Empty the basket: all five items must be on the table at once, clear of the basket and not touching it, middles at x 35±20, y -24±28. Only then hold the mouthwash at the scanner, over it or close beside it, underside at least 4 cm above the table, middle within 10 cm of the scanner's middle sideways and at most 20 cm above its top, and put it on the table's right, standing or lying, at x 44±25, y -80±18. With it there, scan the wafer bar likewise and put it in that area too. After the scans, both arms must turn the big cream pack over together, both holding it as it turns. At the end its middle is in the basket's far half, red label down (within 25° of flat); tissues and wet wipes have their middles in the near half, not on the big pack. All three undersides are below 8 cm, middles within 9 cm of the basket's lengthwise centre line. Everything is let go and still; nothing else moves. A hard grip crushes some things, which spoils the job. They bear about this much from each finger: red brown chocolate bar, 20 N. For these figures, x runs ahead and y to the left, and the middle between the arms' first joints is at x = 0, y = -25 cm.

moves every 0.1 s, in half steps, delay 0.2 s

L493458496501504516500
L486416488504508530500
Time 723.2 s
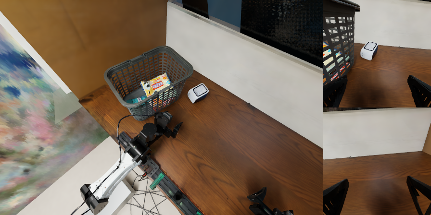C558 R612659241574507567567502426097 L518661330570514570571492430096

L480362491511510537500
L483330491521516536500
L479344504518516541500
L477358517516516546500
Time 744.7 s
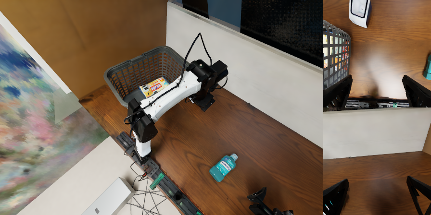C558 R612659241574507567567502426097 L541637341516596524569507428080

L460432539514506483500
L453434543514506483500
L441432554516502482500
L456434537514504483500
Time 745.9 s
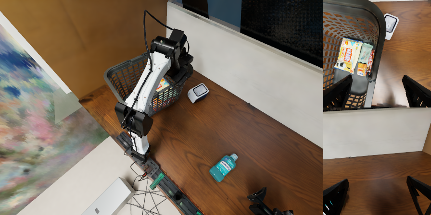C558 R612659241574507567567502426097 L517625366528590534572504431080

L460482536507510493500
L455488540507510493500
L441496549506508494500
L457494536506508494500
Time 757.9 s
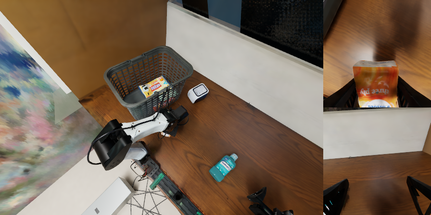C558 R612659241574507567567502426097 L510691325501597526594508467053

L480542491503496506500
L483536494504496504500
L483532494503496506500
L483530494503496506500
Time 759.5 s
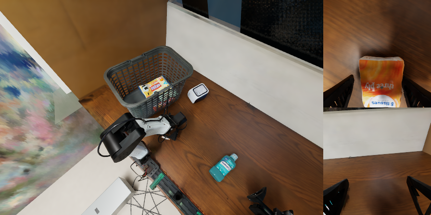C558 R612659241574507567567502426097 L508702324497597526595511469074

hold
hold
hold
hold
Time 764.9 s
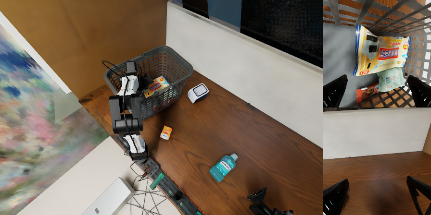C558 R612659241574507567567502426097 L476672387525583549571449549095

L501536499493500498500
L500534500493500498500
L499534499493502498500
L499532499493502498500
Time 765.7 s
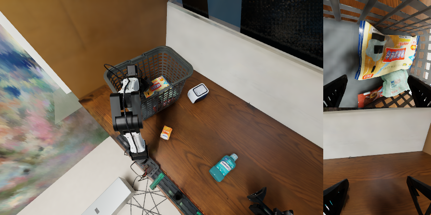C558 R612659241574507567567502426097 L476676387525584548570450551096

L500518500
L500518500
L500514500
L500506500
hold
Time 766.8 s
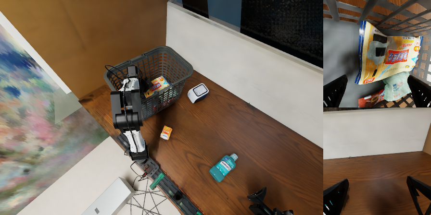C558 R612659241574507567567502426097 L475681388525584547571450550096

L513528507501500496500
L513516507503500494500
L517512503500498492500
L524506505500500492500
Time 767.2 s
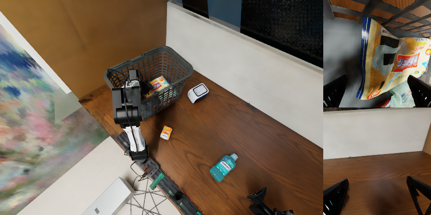C558 R612659241574507567567502426097 L475688390525584548571450550096

L528504506502500490500
L528504506500498489500
L521504502499498490500
L518508499499498490483
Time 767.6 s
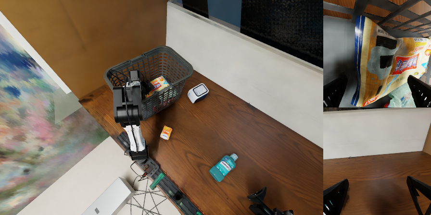C558 R612659241574507567567502426097 L478688391527583549571448548096

L517510500499498490483
L518514499499498490492
L517510497497498491500
L514506495497498491500
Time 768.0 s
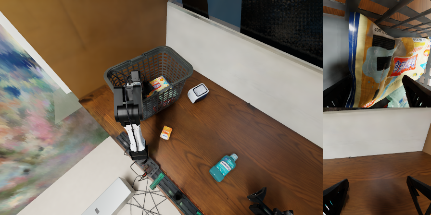C558 R612659241574507567567502426097 L479690392528582550570446548079

L511502497497500494500
L510500496497500494500
L510500499497500494500
L511500497497500494500
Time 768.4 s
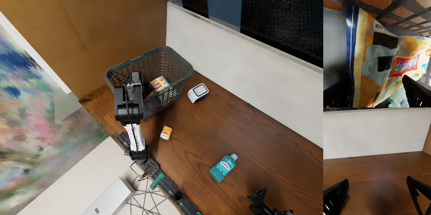C558 R612659241574507567567502426097 L479691392529582550569446548079

L509500497
L506498497
L504498499
L503498500
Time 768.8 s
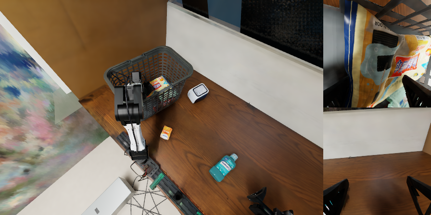C558 R612659241574507567567502426097 L480691392530582550568445549079

hold
hold
hold
L500498503
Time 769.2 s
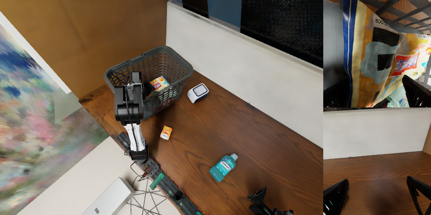C558 R612659241574507567567502426097 L480691391531582549568445549079

L500498503
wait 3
L490494496503500500487
L483488488503500500487
L482474490503500500476
L485462490504500499481
L486448494507500502483
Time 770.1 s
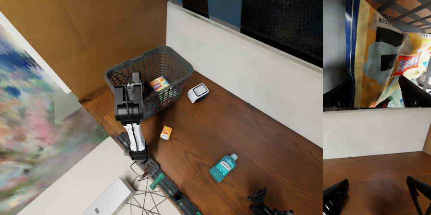C558 R612659241574507567567502426097 L481690389533582547567445550057

L484442501510498502490
L484434507513498502486
L484428512514498503489
L487422515516496502486
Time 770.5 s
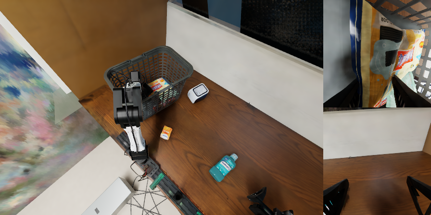C558 R612659241574507567567502426097 L482687387535582545566444550043

L490420518517496500489
L488430520517496500463
L487442518517496500465
L487450518516496502467
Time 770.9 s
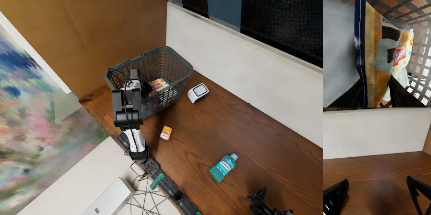C558 R612659241574507567567502426097 L482681387536581546565443549034

L487452518516496502468
L487454518516496502468
L483436520516496502490
L478424521513496502490
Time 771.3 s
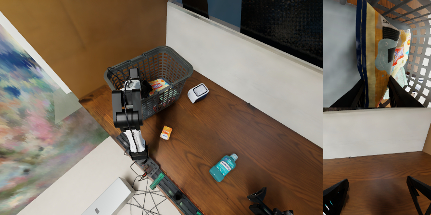C558 R612659241574507567567502426097 L482680387536581547565442549032

L469394511513496502470
L465372501513498502472
L474388505517500503473
L488418517523504503473
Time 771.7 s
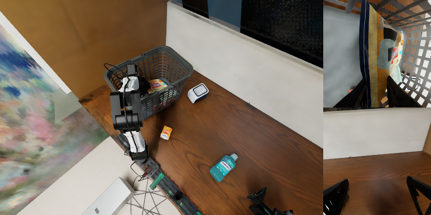C558 R612659241574507567567502426097 L478671386535582545563444554028

L498456513517508503490
L498474507510506502490
L498476507510506502490
L498474510511506500490
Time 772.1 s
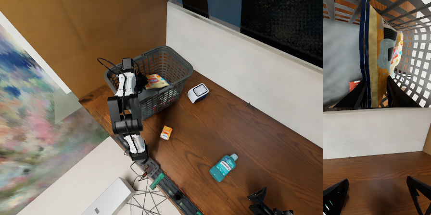C558 R612659241574507567567502426097 L477664387534580549563442551028

L500476508511504500490
L501480507508504500490
L501484504507502499490
L501488504
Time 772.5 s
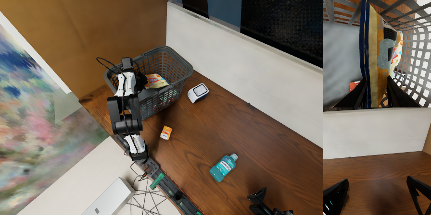C558 R612659241574507567567502426097 L477663387534579550565441549028

L501494501
hold
hold
hold
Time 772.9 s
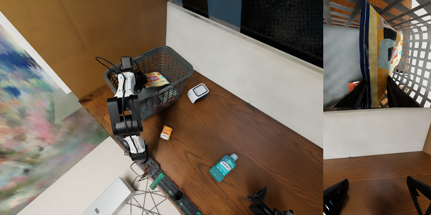C558 R612659241574507567567502426097 L477661388535578552565440547028

hold
L507458482507496499490
L515414466514490497490
L522378451521486496490
L525370448523482495490
L529382450521480493490
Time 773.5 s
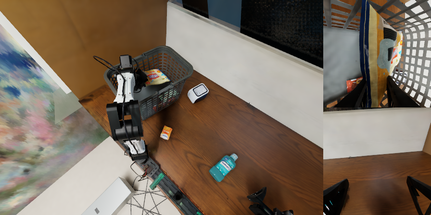C558 R612659241574507567567502426097 L478648384534572560563435542027

L528390454519476493490
L532394452519476490490
L535392452521476490490
L549402450521480488490
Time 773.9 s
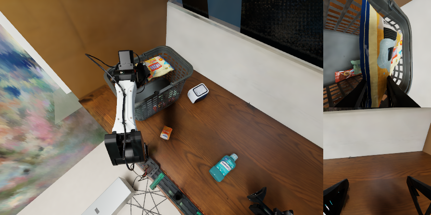C558 R612659241574507567567502426097 L484626374532560573559427534027

L557412447517482486490
L559444454512484486490
L553468466506486486490
L549486475503486489490
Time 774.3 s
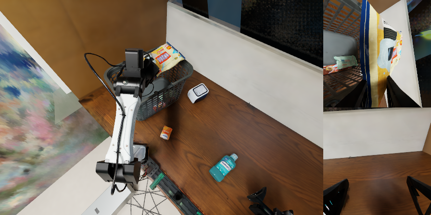C558 R612659241574507567567502426097 L497608363537545581553418521027

L548502481499488490490
L554516481496490493490
L555528483496490493490
L533536496494488497490
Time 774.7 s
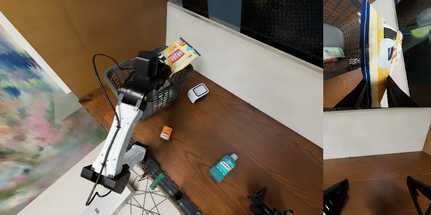C558 R612659241574507567567502426097 L509602355544538581548413515027

L530552499490486501490
L541560496490488501490
L558562488490492501490
L540558498490490501490
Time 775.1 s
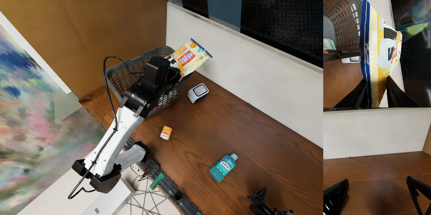C558 R612659241574507567567502426097 L519603350550535579544411511027

L535562499491488503490
L542568498491488503490
L557578487490492504490
L540570495490488507490
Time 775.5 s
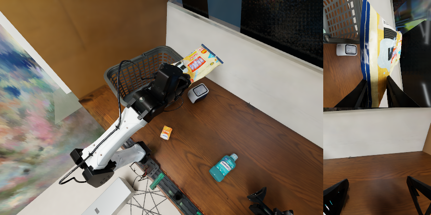C558 R612659241574507567567502426097 L529607345555534576541410510027

L538576499491486508490
L542584501491486508490
L554594492490488510490
L540588498490488513490
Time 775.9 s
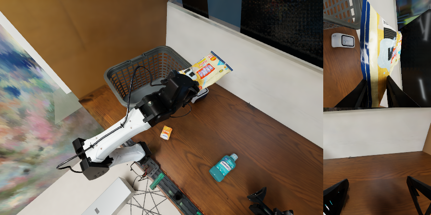C558 R612659241574507567567502426097 L537611340560533573539408510027

L537590498491486511490
L538588496493486510490
L548598489493488510490
L535592496493486513490
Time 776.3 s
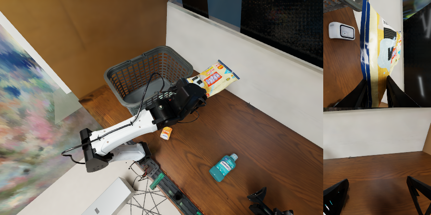C558 R612659241574507567567502426097 L548619335563535569538408512027

L533596496493486513490
L534594495494486511490
L541602488494488511490
L528596492494486514490
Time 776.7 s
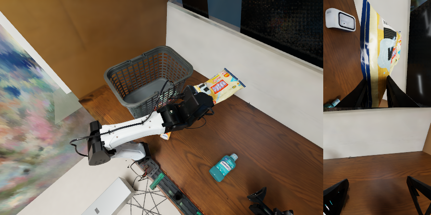C558 R612659241574507567567502426097 L555626332565536567537408514027

L527600493495486515490
L530598493497486511490
L536606488497486511490
L520602492498486516490
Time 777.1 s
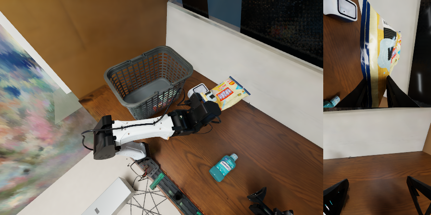C558 R612659241574507567567502426097 L563634329567538564536408516027

L519604493498486516490
L521602493498486513490
L528610489498488513490
L514604492498488516490
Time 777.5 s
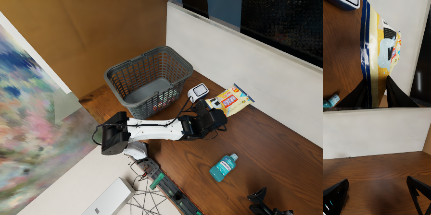C558 R612659241574507567567502426097 L571643325568539562536408518026

L511606492500486517490
L514606492500486514490
L521614488500488514490
L506604492501488516490
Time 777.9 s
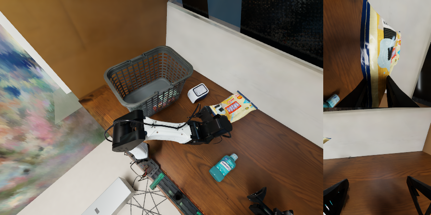C558 R612659241574507567567502426097 L579653321570541559536409520026

L502608493501488516490
L504610493503488514490
L510622490503488514490
L496612493503488517490
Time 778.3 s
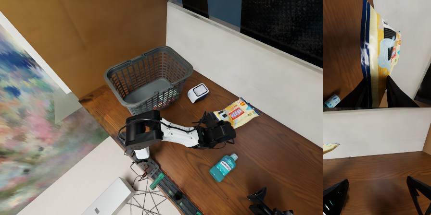C558 R612659241574507567567502426097 L585661318571541557535409521026

L490612496503486517490
L492612497503486514490
L496622496504486516490
L484608498504486518490
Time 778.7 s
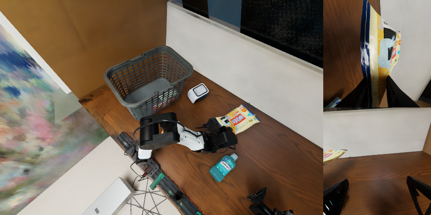C558 R612659241574507567567502426097 L590672316572542556536409522026

L477594505505486514490
L477576511507486510490
L471580514508486511490
L464588512508484517490
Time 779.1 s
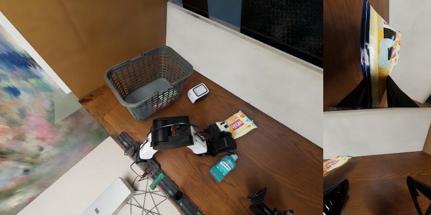C558 R612659241574507567567502426097 L593681314572543554536410523026

L462584512507486519490
L459572512507484519490
L459566512507486516490
L462564512507486513490
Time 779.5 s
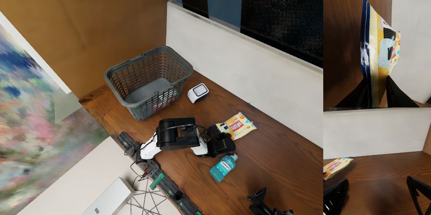C558 R612659241574507567567502426097 L594687314572544555538410523026

L462568512507486516490
L457572513507486519490
L456566512507486519527
L455558511507486516527
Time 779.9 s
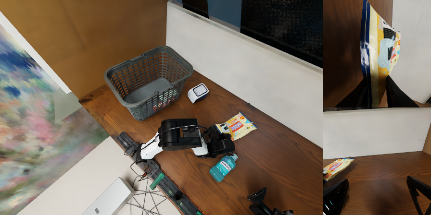C558 R612659241574507567567502426097 L594689314572543555537410523026

L453556509507486516524
L449562508507486519505
L448566506505486520500
L448566506505486520500
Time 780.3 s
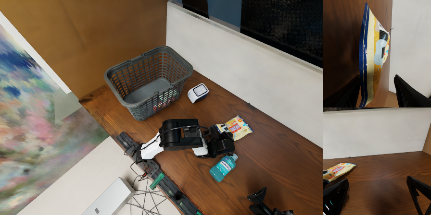C558 R612659241574507567567502426097 L595688314573541555534409522055

L449566508505488520500
L450566506505488520500
L450566506505488523500
L459558506505488520500
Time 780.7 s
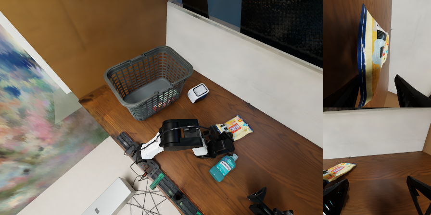C558 R612659241574507567567502426097 L593690314571542557536409522056

L470540507504490513500
L480524505503494509500
L489514503500498506500
L496506501
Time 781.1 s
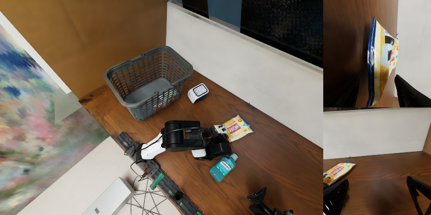C558 R612659241574507567567502426097 L589696315566545560540411522056

hold
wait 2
L479498487
L458492477
L441466465
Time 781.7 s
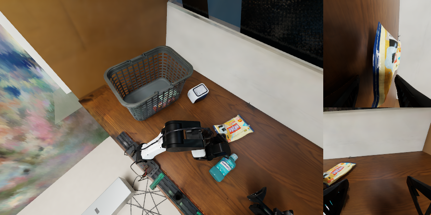C558 R612659241574507567567502426097 L588697315565546561541412522056

L433444459
L437412478503502497500
L449382499506502492500
L456366523510504496538
